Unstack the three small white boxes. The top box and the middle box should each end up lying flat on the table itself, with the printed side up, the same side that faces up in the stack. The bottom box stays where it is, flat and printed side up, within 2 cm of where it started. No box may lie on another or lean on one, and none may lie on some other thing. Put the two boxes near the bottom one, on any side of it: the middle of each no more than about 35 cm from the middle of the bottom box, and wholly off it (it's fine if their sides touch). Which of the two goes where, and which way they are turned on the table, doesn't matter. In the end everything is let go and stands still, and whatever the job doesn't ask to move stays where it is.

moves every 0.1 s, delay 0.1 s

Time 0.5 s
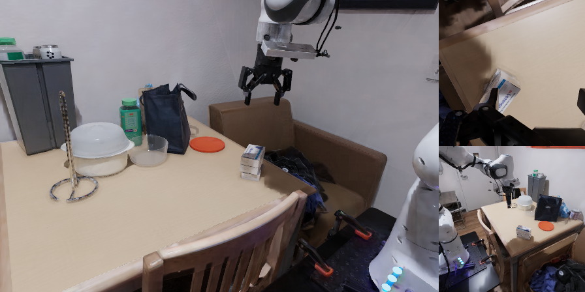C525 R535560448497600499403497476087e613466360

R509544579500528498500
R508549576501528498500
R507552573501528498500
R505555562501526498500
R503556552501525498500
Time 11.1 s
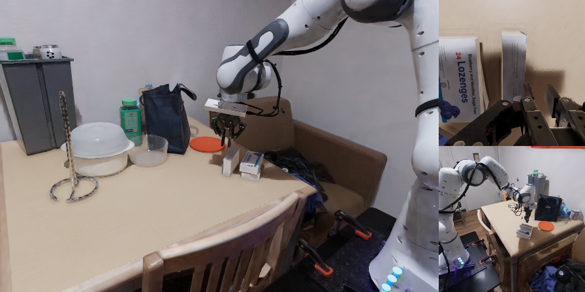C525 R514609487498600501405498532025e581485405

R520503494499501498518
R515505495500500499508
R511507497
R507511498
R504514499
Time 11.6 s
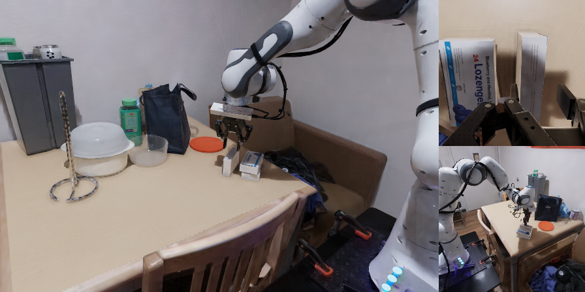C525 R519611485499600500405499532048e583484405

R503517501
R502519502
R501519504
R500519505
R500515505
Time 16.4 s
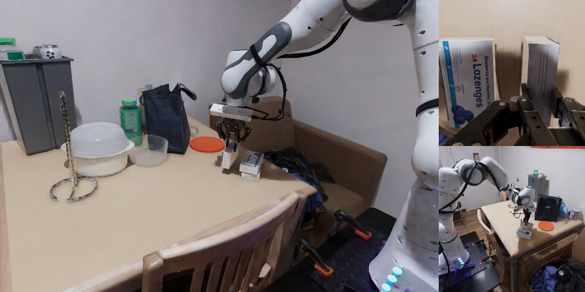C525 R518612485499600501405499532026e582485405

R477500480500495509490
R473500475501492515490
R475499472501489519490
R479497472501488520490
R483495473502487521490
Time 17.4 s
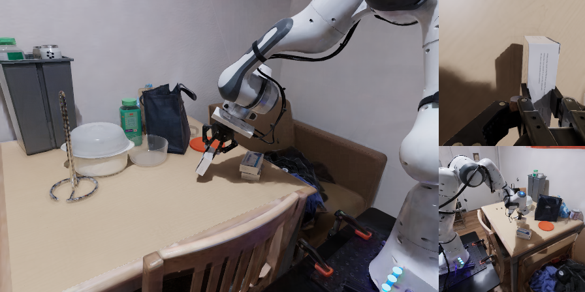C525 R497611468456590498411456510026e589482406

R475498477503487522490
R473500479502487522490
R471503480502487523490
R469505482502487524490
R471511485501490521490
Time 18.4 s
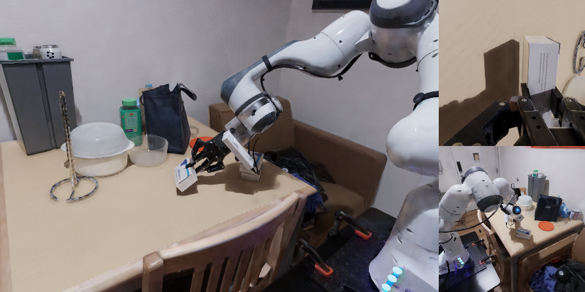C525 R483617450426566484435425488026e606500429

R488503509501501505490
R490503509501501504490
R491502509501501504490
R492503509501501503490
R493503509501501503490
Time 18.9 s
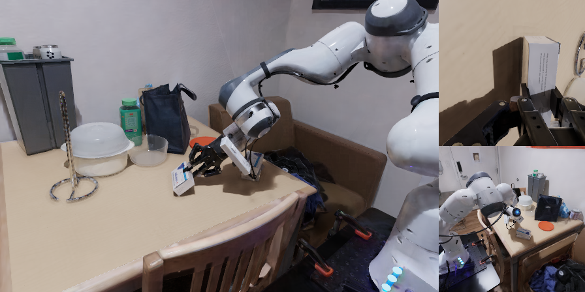C525 R481620450425564484437423488026e606505433

R493502509500501503490
R494500509
R494500510
R495500510
R495500509
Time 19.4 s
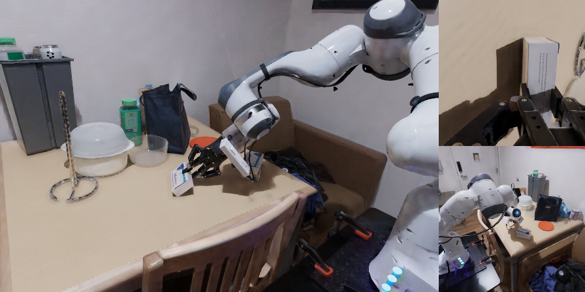C525 R480621450425564484437423488026e606507434

R495500509
R496500508
R497499506
R499499503
hold
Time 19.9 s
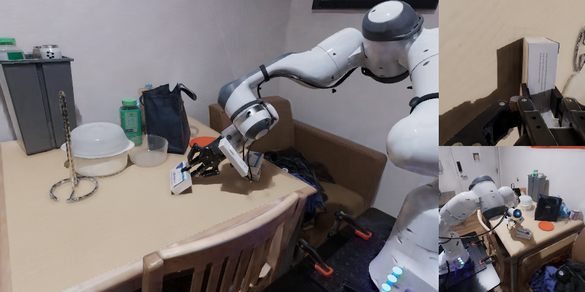C525 R479621452423562485439422489026e607509435

hold
hold
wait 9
R501500499501500499539
R501500499501500499539
R501500499500500500539
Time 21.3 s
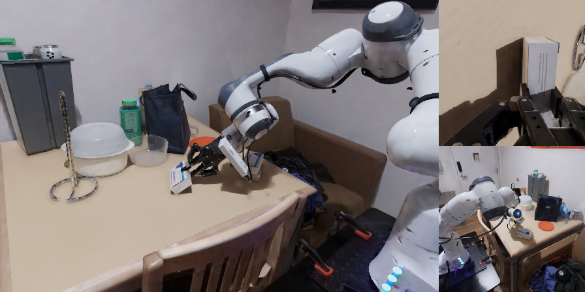C525 R479621452423562485439422488030e607509435

R501500499500499500531
R501500500500500500522
R501500500500500500513
hold
hold
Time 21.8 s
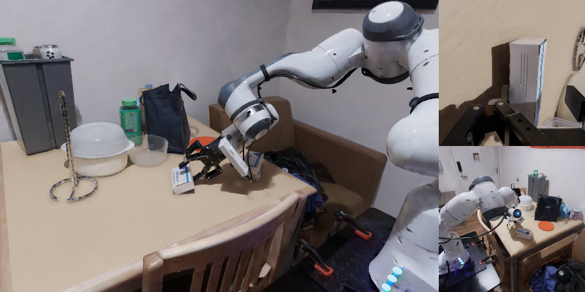C525 R479621452423562485439422488065e607509435

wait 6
R503500501
R506500501
R510500502
R513499503
R517497503
R519495503
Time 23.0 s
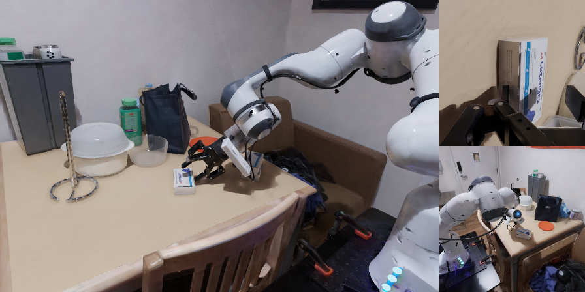C525 R482621453423562486439422488065e609508435

R519482502500500497500
R518468501499501494500
R521454502499506486522
R526443503498510477522
R537445508499513470520
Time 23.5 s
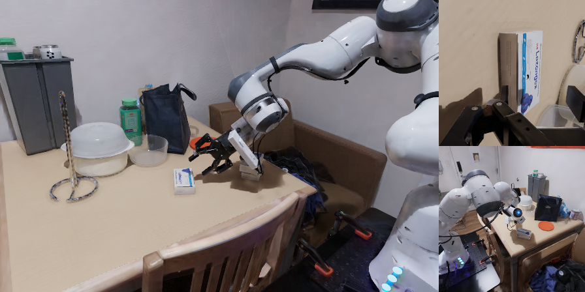C525 R487615455425565487435424492072e610499428

R547446516501515465510
R556449530504517464500
R561452535504519465500
R565470532501520467500
R566489529499520468500
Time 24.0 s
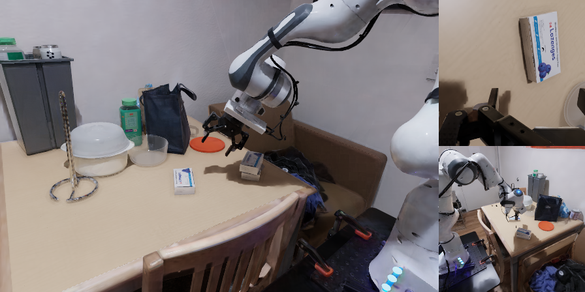C525 R503601462456590497410456505087e598476399

R563503529497520469500
R558508530497519470500
R552507532497516476500
R548505534498513481500
R538506531498508489500
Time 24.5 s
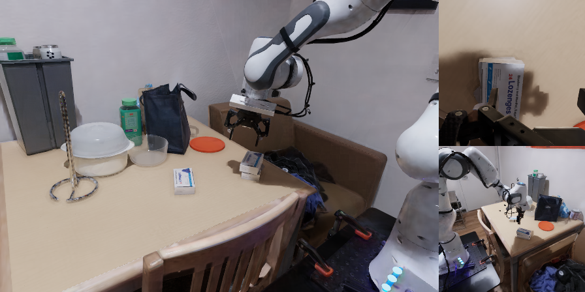C525 R529600473492600502404491525087e598473393

R530507527498505494500
R516507517498503497500
R506506510498501498500
R499504506498499498500
R497503504498499498500
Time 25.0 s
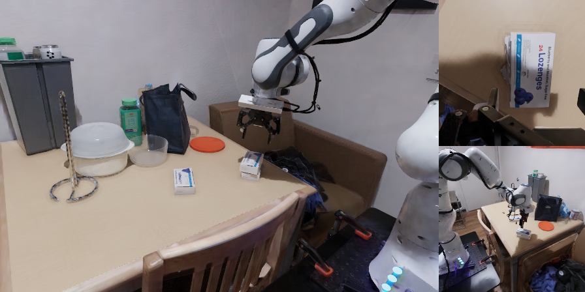C525 R539601479498600502405497532087e599474395

R497502504
R496503504
R496503504
R496503503
R498502502
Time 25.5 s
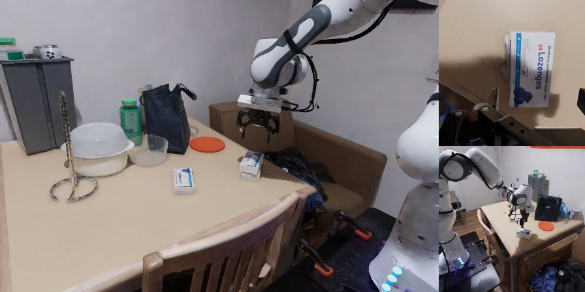C525 R539601480499600501405499531087e598474396

hold
hold
hold
R501499499
R501499499
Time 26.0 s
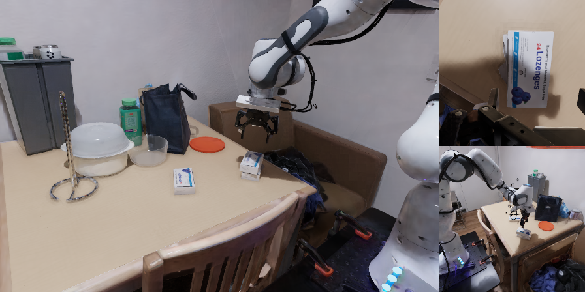C525 R538602481500600500405499531087e598475397

R501499499
R501499499
R501499499
R501499499
R501499499
R501499499
R501499499
R501499499
R501499499
R501499499
R501499499
R501499498
R501500498
R501500498
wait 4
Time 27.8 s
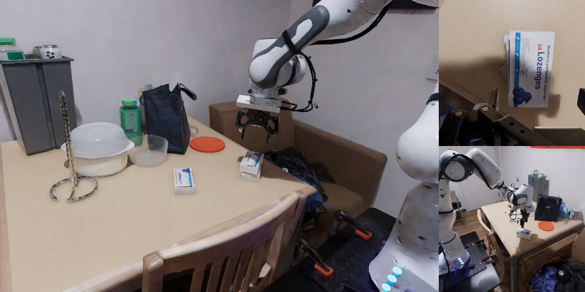C525 R539602480500600500405500531087e598475397

hold
R500510501
R501520501
R501535501
R499547503
R496543505
R495544506
R494540507
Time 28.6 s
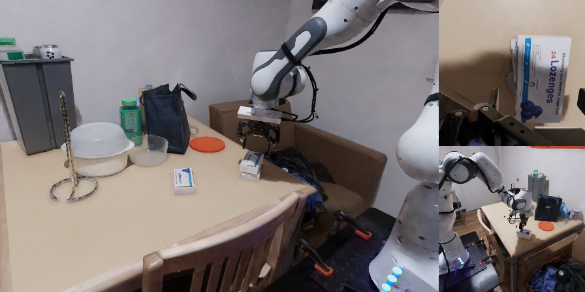C525 R541612479501600500405501531087e597477401

R494532507
R493526507
R493521507
R493514507
R494510507
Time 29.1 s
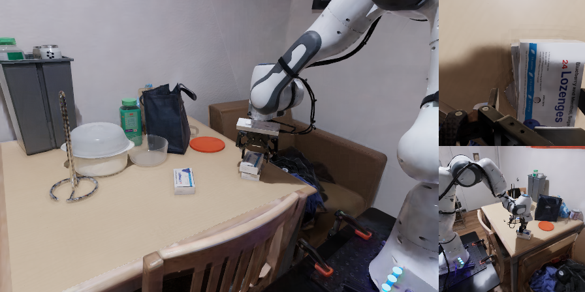C525 R541620479501600500405501531087e595480406

R494508508
R494507508
R494507508501500502460
R494507507501499502460
R495506506501499501460
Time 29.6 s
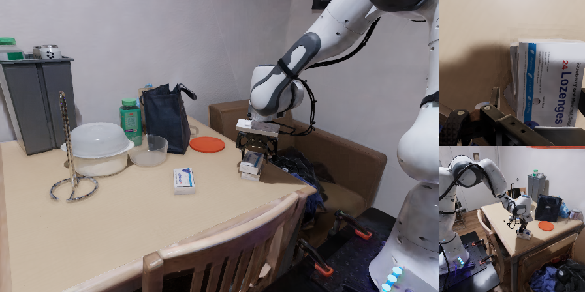C525 R540621479500600500405500531079e594481406

R496505505500499501460
R497503504500500500460
R498504502499500500460
R499505501499500500460
R499504500499500500460
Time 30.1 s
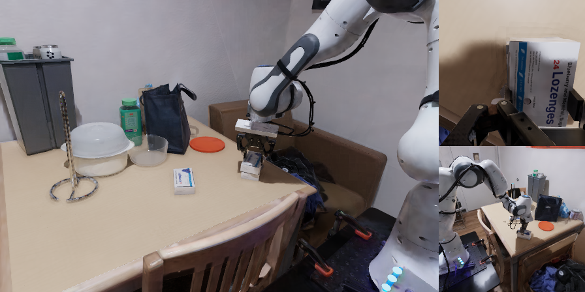C525 R539622480500600501405499531059e594482407

R500504500
R500504500
R500504500
R500504500
R500499500
R500494500
R500484500
R500475499
R501476497
R502478495
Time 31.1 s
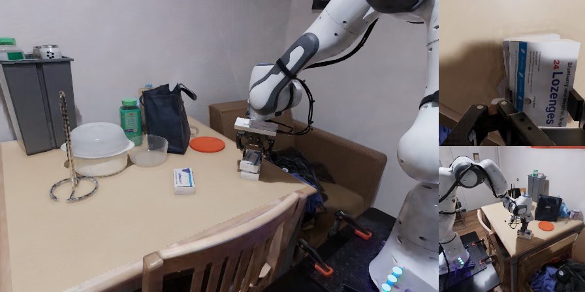C525 R539620482499600502405499531059e594482407

R503483492
R503486490
R503488490
R503488490
R502489491
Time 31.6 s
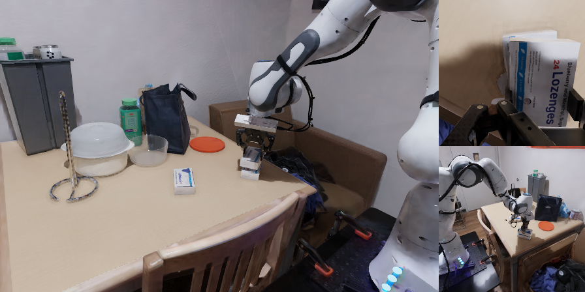C525 R539618482500600502405499531059e595481406

R502491493
R502496495
R503500497
R503502498
R502503500
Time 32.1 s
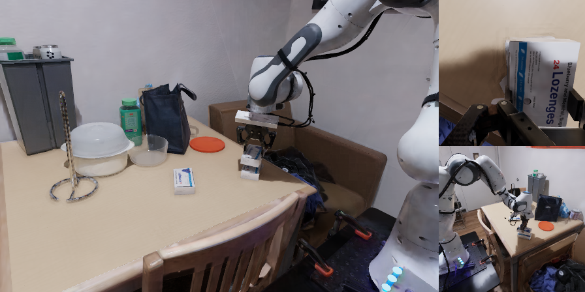C525 R539615480500600500405500531059e595479404

R500502501
R499501502
R498501502
R498501502
R498501502
R498501502
R498501502
R498501502
R498501502
R499501502
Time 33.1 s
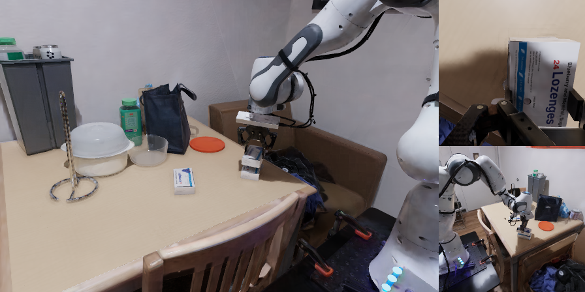C525 R540615480500600500405500531060e595479404

R499501501
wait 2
R488501504
R477500508
R463500512
R454500515
R450501516
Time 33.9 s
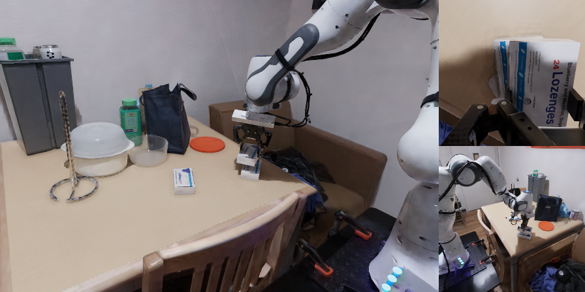C525 R534614482498600501405497530060e594480405

R450502517499501497490
R452504518499501497490
R453505519499501496490
R468506516499502496490
R475515515499502496490
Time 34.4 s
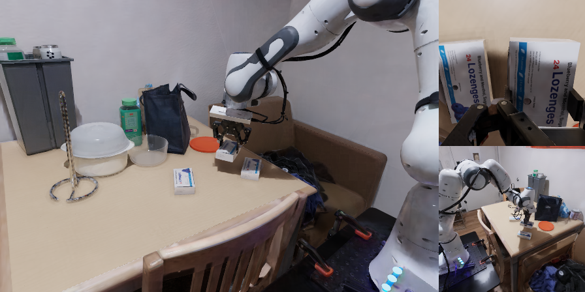C525 R515614486496600501404496529060e587487411

R481523514500502496490
R484527513500501495490
R486526512500501495490
R490519510501501496490
R495516508501502496490
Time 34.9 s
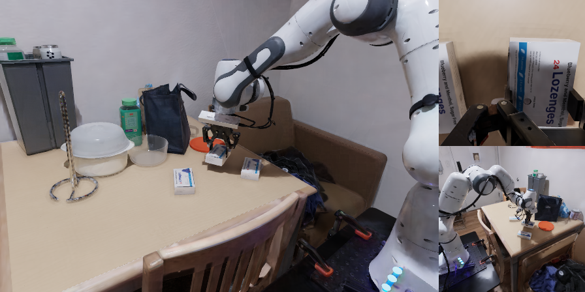C525 R507621489496600500404496529060e582494416

R500513508501502496490
R502512507502501496490
R502512507502501496490
R501512506502501496490
R500510506502501496490
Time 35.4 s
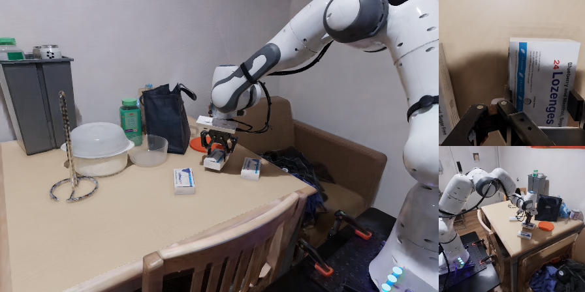C525 R506625490497600498405497530060e580498419

R500510506502501497490
R500510506502501497490
R501509506503501497490
R501507507503501497490
R501505506503501497490
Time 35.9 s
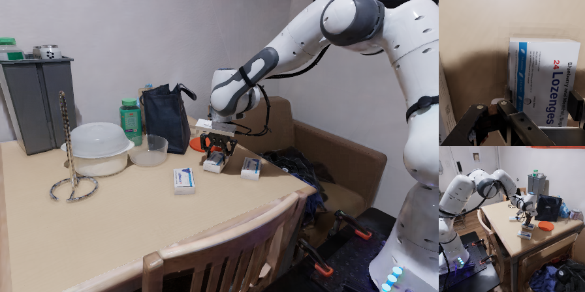C525 R506628490497600498405498530060e579500420

R501504506503501497490
R502504506503501497490
R502504506503501497490
R501503505502501498490
R500502503
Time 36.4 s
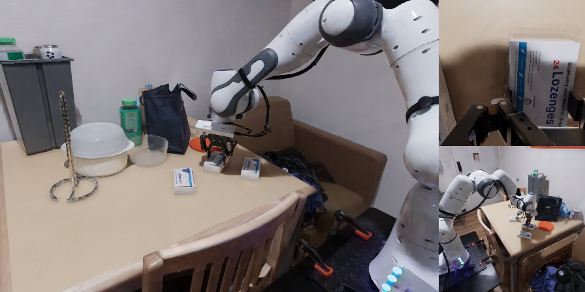C525 R506629490498600500405499530060e578500419

R500502502
R501501502
hold
hold
hold
R501500499499500499527
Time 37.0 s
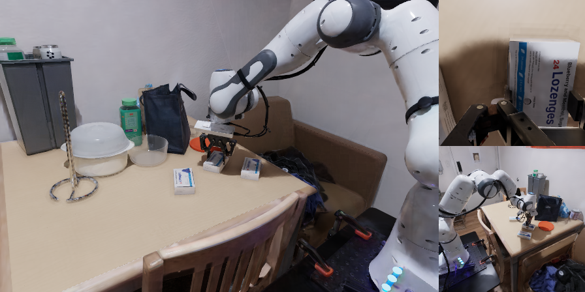C525 R506629491499600501405499531060e577501419

R501500499499500499527
R501499499499500499527
R501498499499500500521
R500486498500500500512
R500474498
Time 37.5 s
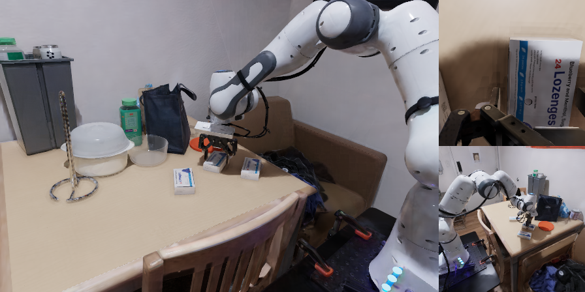C525 R506630492499600501405499531085e577501419

R500455497
R502439494
R503427491
R503422488
R503431485497499500500
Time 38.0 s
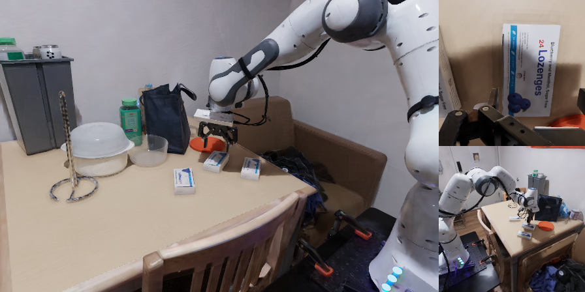C525 R505616495500600503405499531087e579496417

R504442484496499500500
R504463484496498500500
R503479485496498501500
R502490486496498501500
R502494486496498501500
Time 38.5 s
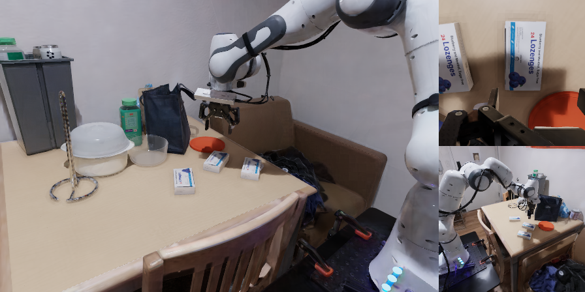C525 R506601495500600504405499532087e582490411

R502494486496498501500
R502494486496498501500
R502494488497499501500
R503494491
R504495494
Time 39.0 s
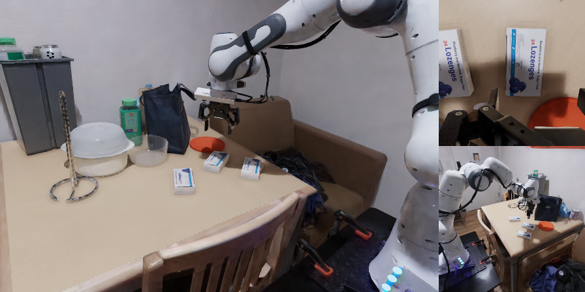C525 R505600492500600501405499531087e582489411

R503497496
R502499498
hold
hold
R499501502
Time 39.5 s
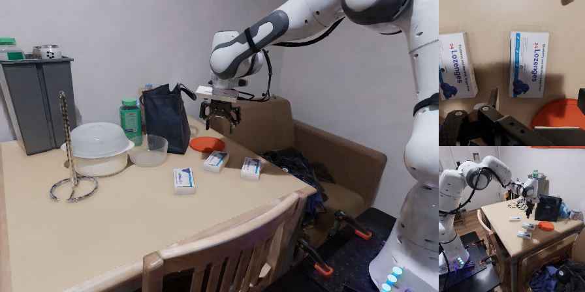C525 R506599491500600500405500531087e583488410

R498501502
R498501502
R498501502
R498501502
R498501502
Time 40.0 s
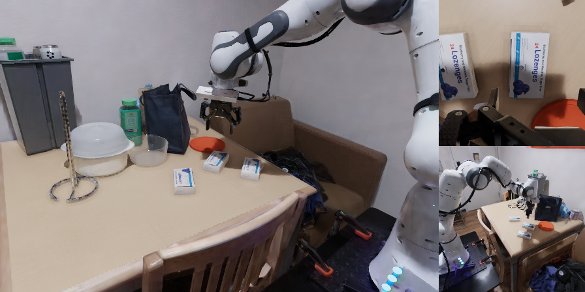C525 R506599491500600500405500531087e583488410

R498501502
R498501502
R498501502
R498501502
R498500502
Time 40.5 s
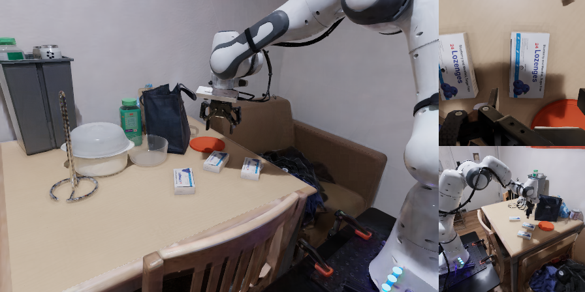C525 R506599491500600500405500531087e583488410

R498500502
R498500502
R498501502
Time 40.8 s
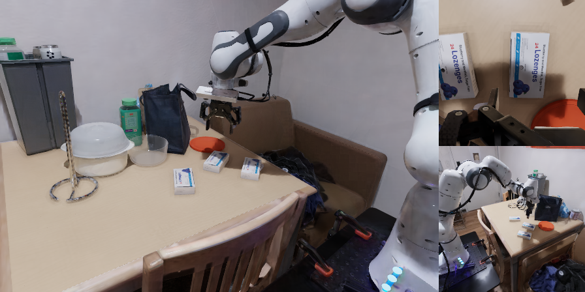C525 R506599491500600500405500531087e583488410

R499501502
R499501501
R499501501
done
